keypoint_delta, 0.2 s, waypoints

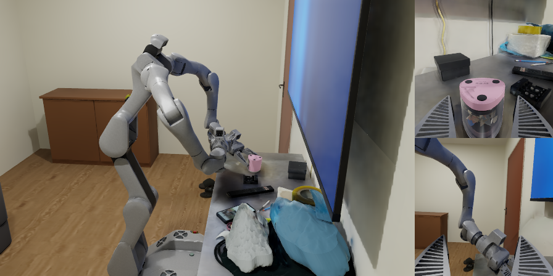R 78 637 1792, 10 0 99, 99 -3 -10, 119. L 257 836 1899, 65 33 -69, -73 0 -69, 108. Base. Camera 887, 0 34 94, 100 0 0

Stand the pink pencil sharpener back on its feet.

R500500500496500501505500499 L502501499503500503496500498 B500500500
